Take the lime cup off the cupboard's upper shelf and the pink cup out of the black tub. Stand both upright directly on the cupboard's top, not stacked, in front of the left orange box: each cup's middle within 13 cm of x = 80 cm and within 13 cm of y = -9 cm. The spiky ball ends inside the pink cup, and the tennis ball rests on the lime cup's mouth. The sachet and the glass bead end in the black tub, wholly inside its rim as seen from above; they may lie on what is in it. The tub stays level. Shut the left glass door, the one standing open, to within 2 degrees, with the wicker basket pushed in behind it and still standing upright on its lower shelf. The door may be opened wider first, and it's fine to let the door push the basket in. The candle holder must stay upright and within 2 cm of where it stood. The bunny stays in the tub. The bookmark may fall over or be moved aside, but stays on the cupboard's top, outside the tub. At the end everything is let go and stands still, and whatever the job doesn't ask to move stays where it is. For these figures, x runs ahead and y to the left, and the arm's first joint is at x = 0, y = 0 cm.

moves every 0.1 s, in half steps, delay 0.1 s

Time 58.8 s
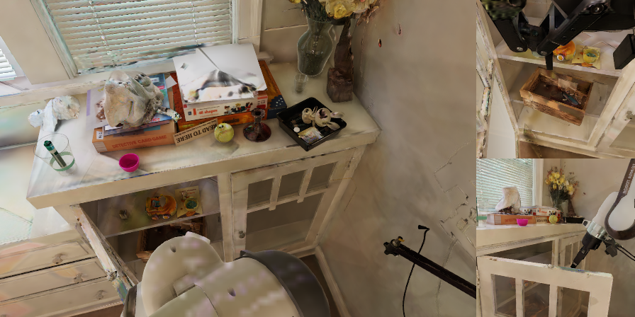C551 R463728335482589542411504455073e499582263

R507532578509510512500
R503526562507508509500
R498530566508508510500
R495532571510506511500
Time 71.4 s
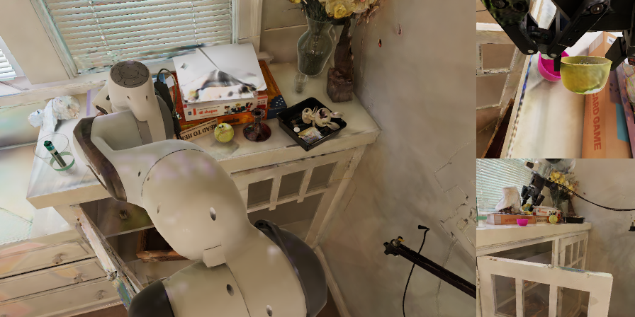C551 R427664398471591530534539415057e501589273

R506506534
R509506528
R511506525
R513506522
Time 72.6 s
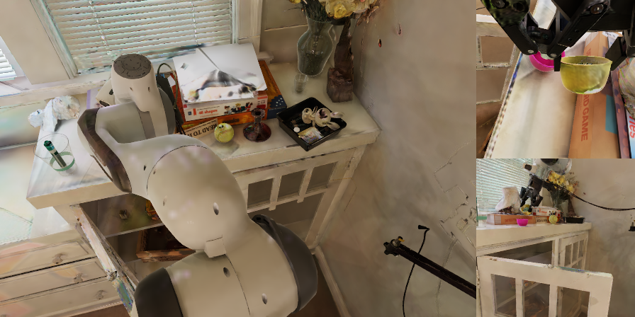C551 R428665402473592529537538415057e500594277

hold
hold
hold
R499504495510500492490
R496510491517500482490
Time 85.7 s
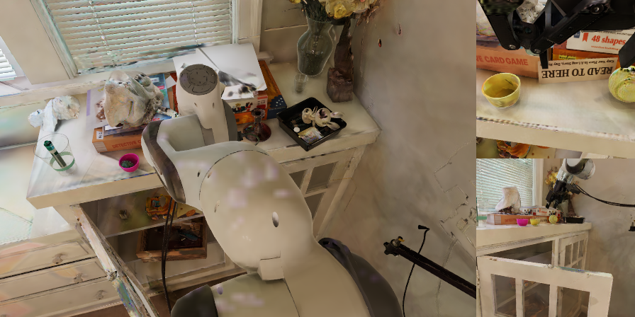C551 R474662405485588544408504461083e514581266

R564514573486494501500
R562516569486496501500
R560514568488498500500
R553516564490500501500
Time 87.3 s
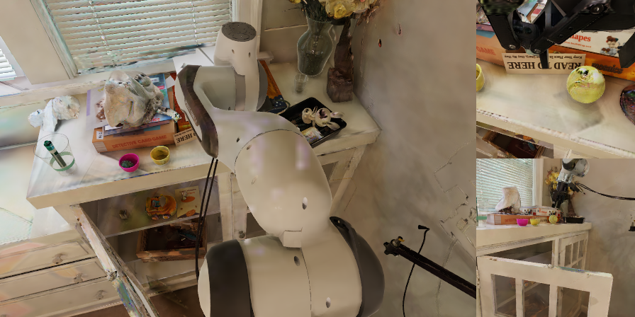C551 R489660416484595526414500449083e519594280

R524520530502510501500
R522518529502510501500
R517512522502508501500
R510506515502506501500
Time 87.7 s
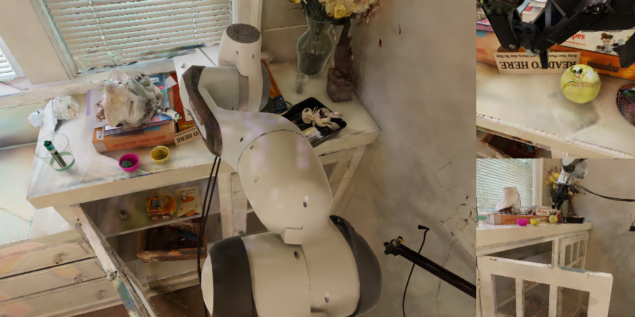C551 R492663418484595526413499450083e519596282

R502500508
R499496502
R498494499
R498496499
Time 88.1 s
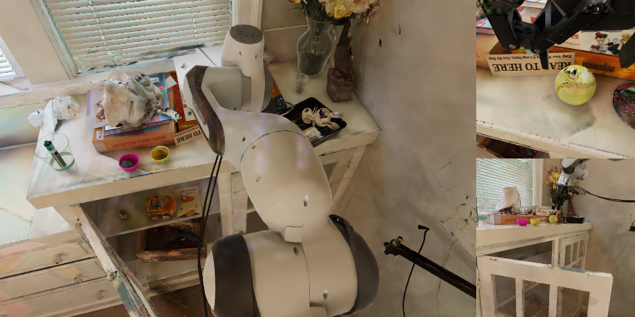C551 R493663420484595527412499452083e519597283

hold
hold
hold
R502500497
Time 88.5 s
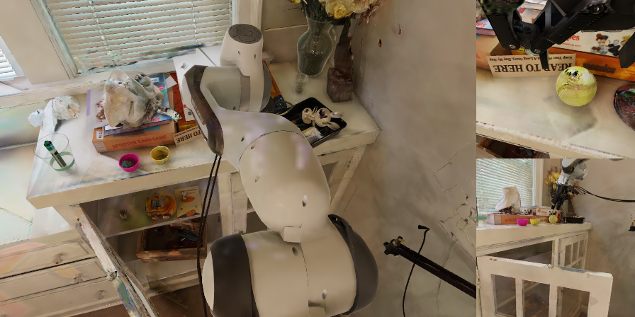C551 R492663420484595527412499452083e519597283

R502500497
R502500497
R500500496
R500500496
R500500496
R500500496
R501500494
R500500496
R502500497
hold
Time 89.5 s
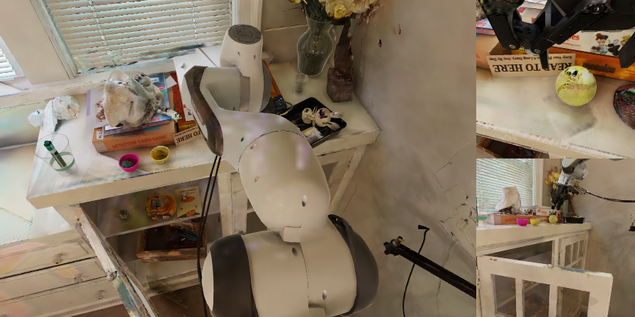C551 R492663420484595527412499452083e519597283

hold
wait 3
R493522508
R488544516
R485560521
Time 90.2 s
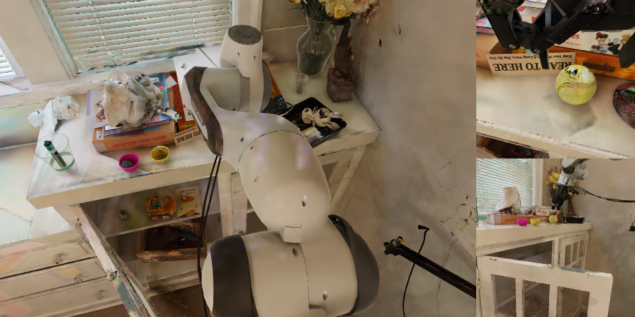C551 R492664419484595527412499452083e519597283

R484568523
R489556523
R492550521
R496540519
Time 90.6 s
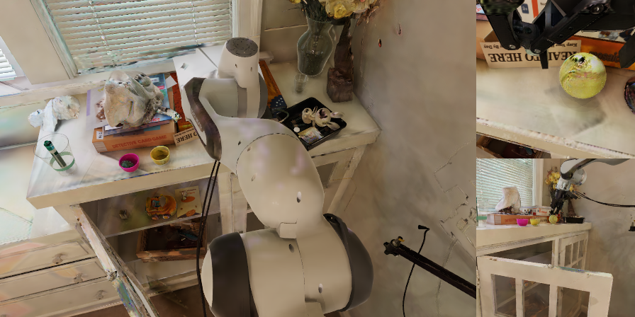C551 R490672421484595527412499452083e518599285

R497534517
R496528514
R496526514
R497526512
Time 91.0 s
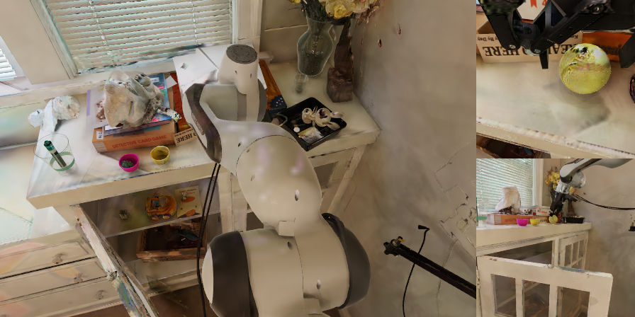C551 R490676421484595527412498452083e518601286

R497528512
R497530512
R497526512
R497520512
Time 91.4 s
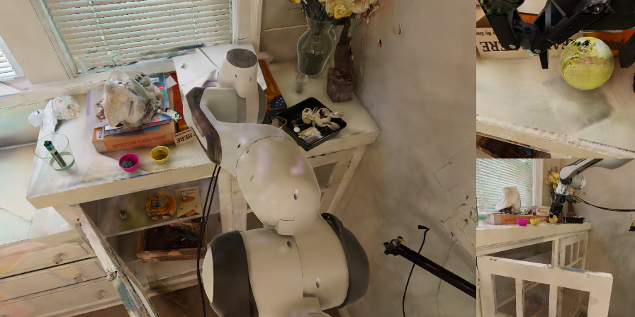C551 R490678421484595527412498452083e518601286

R497516512
R497512512
R497510512
R500510512
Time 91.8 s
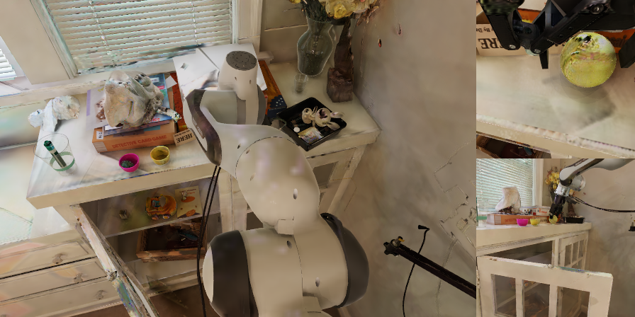C551 R490680421484595527412498452083e518602286

R500506512
R500502512501502498460
R499498509501502498460
R500498504500502500460
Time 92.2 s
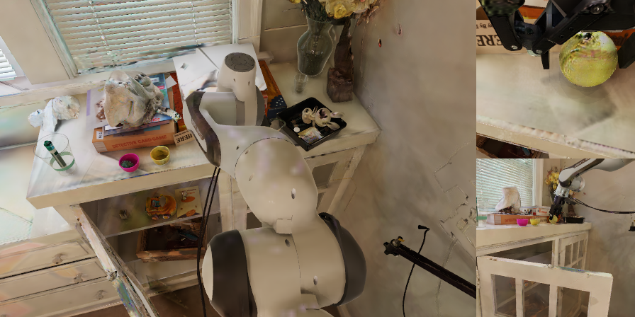C551 R490681422485595527412500452076e518603287

R499498502500500500460
R501498498498500499460
R502500497498500499460
R500500496498500499460
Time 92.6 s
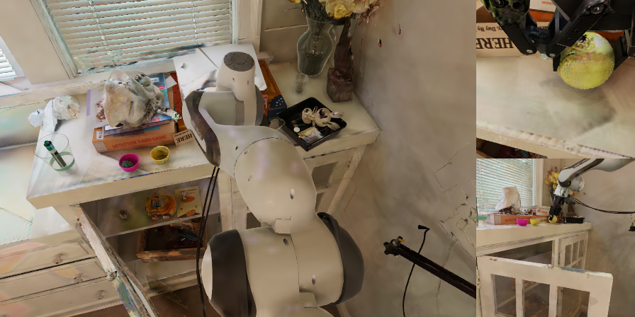C551 R490681423485595528412500452059e518604287

R500500496497500501460
R500500496
R500500496
hold
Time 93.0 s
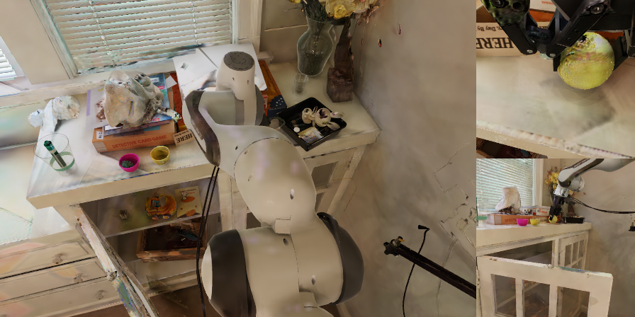C551 R490681423485595528412500452059e518604288

hold
hold
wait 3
R499478497
R501456494
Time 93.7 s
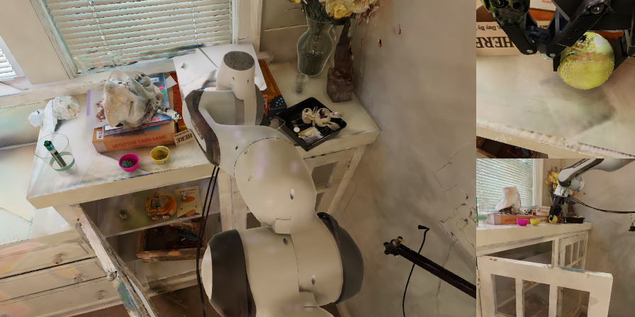C551 R490681423485595527412500452059e518604287

R497426489
R493404484
R467406469
R441418458500502500490
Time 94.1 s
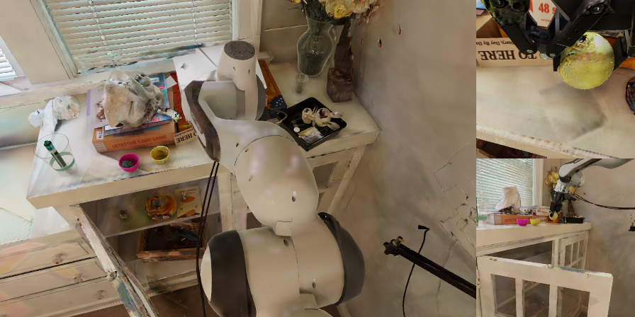C551 R490673423485595527412500453059e517602287

R441446458
R430472454
R430492449
R440500453
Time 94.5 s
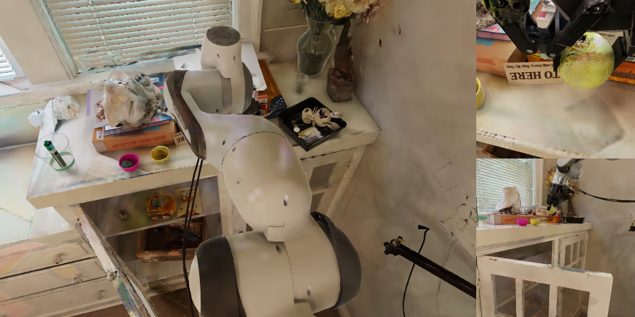C551 R480664419485595527412499453059e514599284

R436500451501502498490
R432496450
R440494456
R435494452
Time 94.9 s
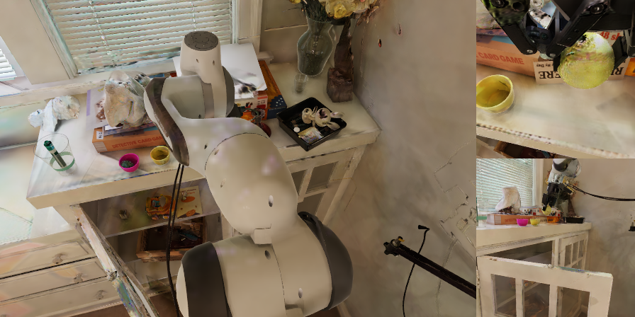C551 R468665413485595526411498454059e510596281

R431494452504502498490
R439494457
R436494455
R431494455505502499490
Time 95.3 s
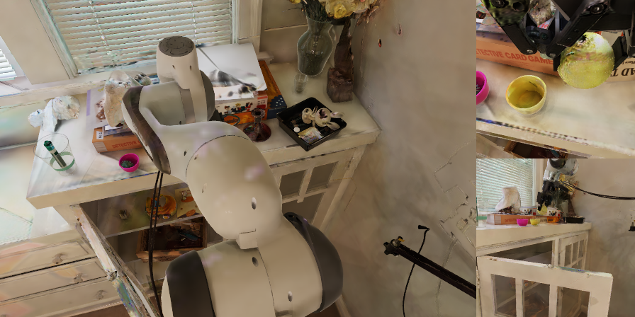C551 R456666408485596525411498455059e507594279

R441492458505502499490
R443500459505502499490
R451506462
R466506471
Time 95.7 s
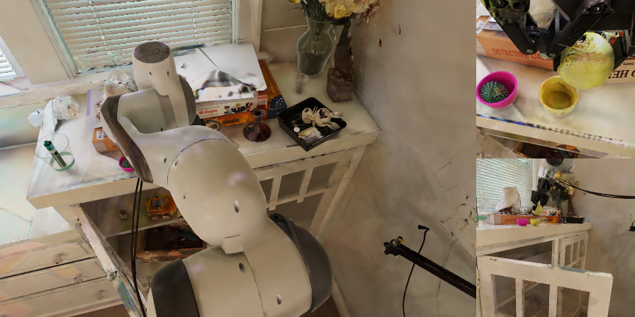C551 R447666404485595526410498456059e504593278

R479514476
R488518481
R496514486
R500516488
